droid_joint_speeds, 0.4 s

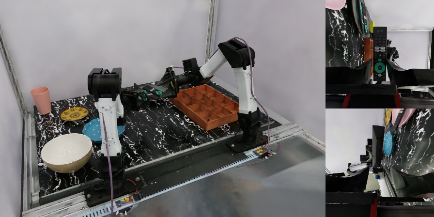R joints 12 109 58 28 -61 62, 372 -55 158, 25 95 -18, 10 -21 -97, 69. L joints -22 103 32 67 20 -87, 370 55 150, 74 -67 -6, 2 -7 100, 44. Camera -633 421 705, 78 -37 -51, -44 -90 0

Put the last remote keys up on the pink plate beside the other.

[-0.04, -0.34, 0.13, -1.09, 0.48, -0.90, 0.17, 0.25, -0.02, 0.68, -1.27, 0.23, 0.86, 0.65]
